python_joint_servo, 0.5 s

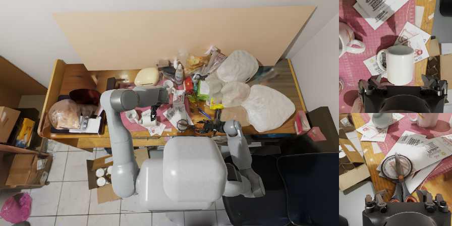R joints 104 -51 -144 112 -7 -29 -74, 364 -176 65, 23 62 -75, 93 -36 -2, 64. L joints -60 -87 125 -91 -74 39 44, 432 157 154, -11 26 -96, -99 -3 11, 88. Camera 14 16 1320, 35 1 -94, -2 -100 -2
right.servo_j([1.820, -0.895, -2.513, 1.948, -0.120, -0.504, -1.284])
right.gripper.move(0.064)
left.servo_j([-1.053, -1.518, 2.183, -1.583, -1.285, 0.675, 0.770])
left.gripper.move(0.088)

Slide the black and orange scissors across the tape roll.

right.servo_j([1.726, -0.751, -2.404, 2.003, 0.030, -0.519, -1.262])
right.gripper.move(0.089)
left.gripper.move(0.089)
